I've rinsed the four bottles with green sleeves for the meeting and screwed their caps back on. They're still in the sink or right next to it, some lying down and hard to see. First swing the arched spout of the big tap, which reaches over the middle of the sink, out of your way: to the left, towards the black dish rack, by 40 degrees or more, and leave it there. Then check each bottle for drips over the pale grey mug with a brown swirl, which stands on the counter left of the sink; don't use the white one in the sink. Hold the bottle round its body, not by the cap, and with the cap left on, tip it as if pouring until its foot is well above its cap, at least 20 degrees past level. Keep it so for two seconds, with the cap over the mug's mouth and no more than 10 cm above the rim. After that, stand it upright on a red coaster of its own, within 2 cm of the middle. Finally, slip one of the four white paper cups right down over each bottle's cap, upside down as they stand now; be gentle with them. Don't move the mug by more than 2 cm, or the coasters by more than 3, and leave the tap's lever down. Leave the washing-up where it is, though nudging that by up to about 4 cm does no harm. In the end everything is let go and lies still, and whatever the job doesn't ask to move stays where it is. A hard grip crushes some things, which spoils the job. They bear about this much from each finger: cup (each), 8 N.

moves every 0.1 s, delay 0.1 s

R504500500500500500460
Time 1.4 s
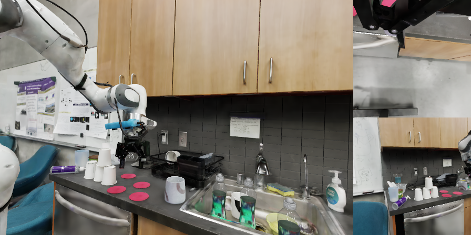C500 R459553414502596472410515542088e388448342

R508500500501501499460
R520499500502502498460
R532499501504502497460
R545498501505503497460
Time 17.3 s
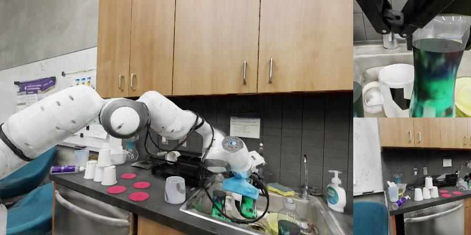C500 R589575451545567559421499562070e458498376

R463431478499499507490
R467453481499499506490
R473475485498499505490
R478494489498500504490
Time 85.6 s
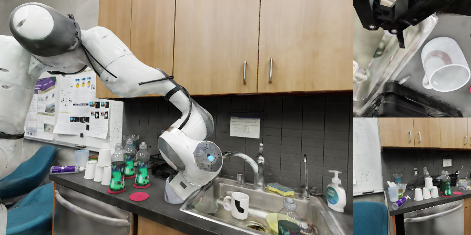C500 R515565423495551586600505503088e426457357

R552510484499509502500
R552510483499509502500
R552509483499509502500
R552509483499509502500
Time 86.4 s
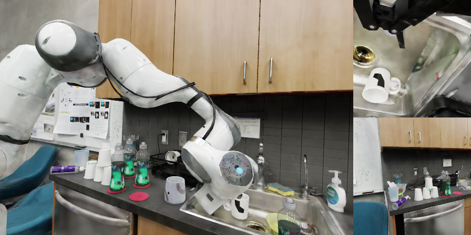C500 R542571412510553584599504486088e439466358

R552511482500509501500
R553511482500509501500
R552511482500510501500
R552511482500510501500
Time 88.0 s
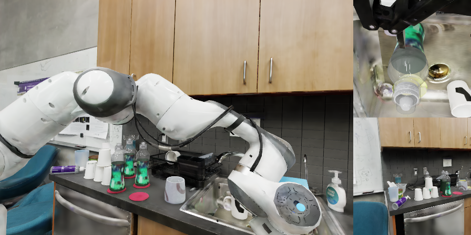C500 R588582392538553576590499456088e460490357

R519502492501504501500
R518502493501504501500
R517502493502503501500
R516502493502503501500
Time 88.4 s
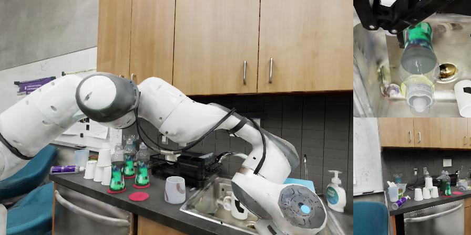C500 R592582391540553575588498453088e462493356

R516502493502503501500
R513502494501503502500
R510501496
R508500497
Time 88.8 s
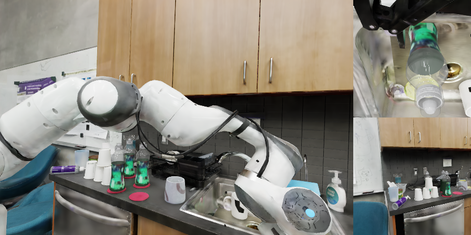C500 R595583390542552574588498452088e463495356

R506500498
R505500497
R505500497
R504500497
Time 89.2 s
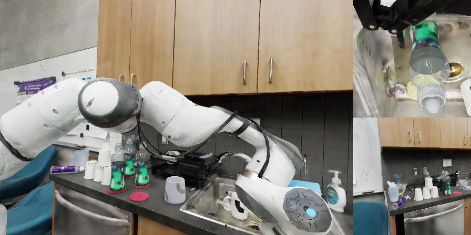C500 R595583390542552574587499451088e463496356

R503501498
R501501499
hold
hold
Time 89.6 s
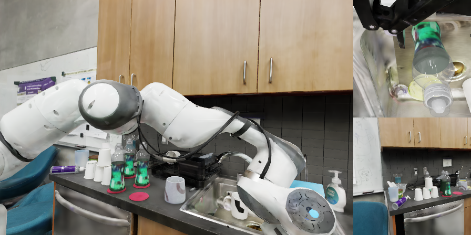C500 R597583389543552574587500450088e463497356

hold
hold
hold
hold
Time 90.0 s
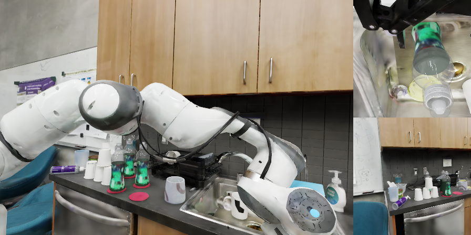C500 R597583389542553574587500450088e464497356

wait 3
R500501503
R502503505
R506508513
R511513521
R516519528
R520524532
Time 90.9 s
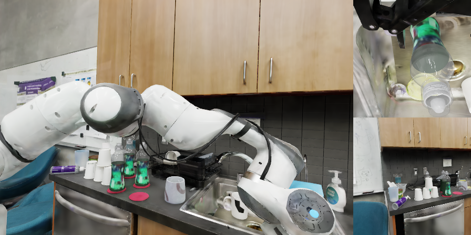C500 R597584392541552575587501451088e464499356

R521524530
R521523528
R519519522
R518515517
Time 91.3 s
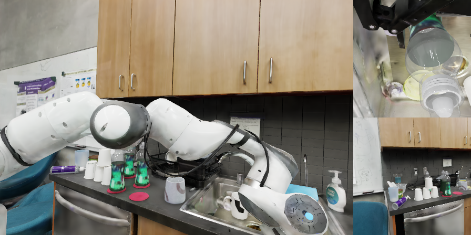C500 R601590401540552575588502452088e467508359

R515511513
R514508510
R511506507499501498460
R508504505499501498460
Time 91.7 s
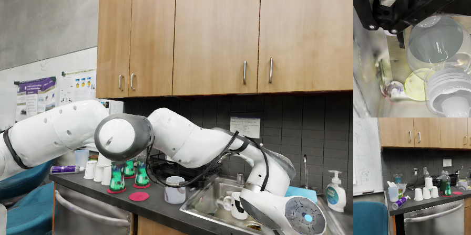C500 R604593404541552575588501452087e468514360

R506503503499501499460
R505503502499502499460
R505503502499502499461
R504503502499501499461
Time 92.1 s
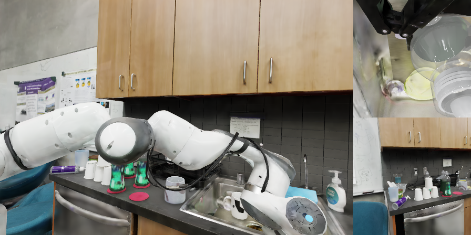C500 R605593405541552575588501452069e468516360

R501499501500501499461
R498495500
R494483501500500501490
R490471502
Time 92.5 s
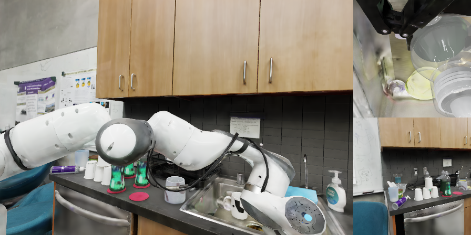C500 R606593405542552574587500451069e468516360

R485453504500499502490
R478439506501499504490
R472430506501499505490
R466427506501498506490
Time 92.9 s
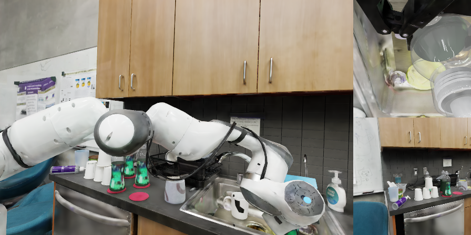C500 R606582407542552574587500451069e467509361

R462427505501497506490
R459429504501497507490
R464452501501497506490
R469473499501498505490
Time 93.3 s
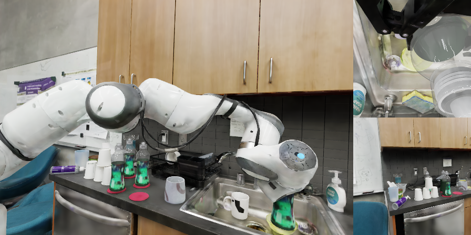C500 R602560409540552575587503451069e462496362

R474492497501498504490
R478502496501498504490
R481503497501498503490
R483499498501498502490
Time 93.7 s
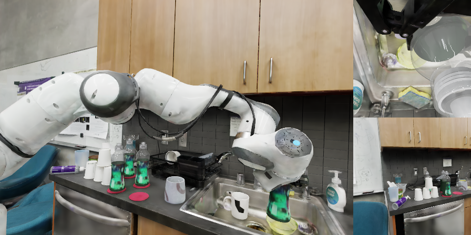C500 R599557409539553575587505451069e459490362

R486496498
R489497498
R493500499
R496503500
